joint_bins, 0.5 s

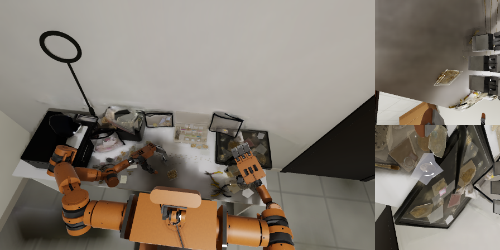R joints 71 -70 -72 -121 -78 -34 81, 397 -369 124, 17 -27 -95, -89 38 -26, 112, tips -128 -32 146, -221 -158 112, -197 -190 111, -170 -216 97. L joints -143 -46 25 95 98 -48 -18, 344 176 81, -65 -42 -64, 76 -27 -59, 75, tips -133 52 135, -167 137 129, -143 166 128, -117 190 111. Camera -89 -36 1356, 53 4 -85, 10 -99 2

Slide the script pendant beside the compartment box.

128 128 128 128 128 128 128 250 128 128 128 128 128 128 128 128 128 128 128 128 127 135 133 129 134 123 122 157 128 128 128 128 128 128 128 128 128 128 128 126
